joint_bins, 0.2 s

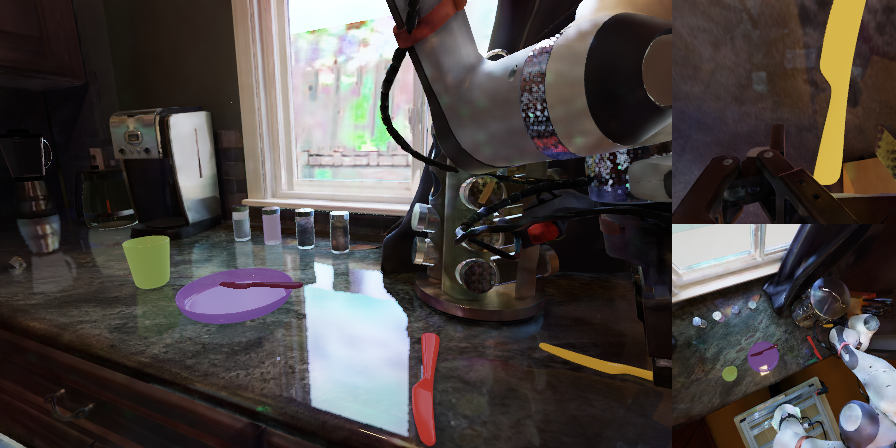R joints -62 34 8 -110 -22 154 64, 380 -552 30, 2 -21 -98, 98 -20 6, 60. Camera -36 -393 252, 88 41 -23, 42 -91 -3

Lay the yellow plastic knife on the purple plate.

128 130 127 128 127 129 129 184
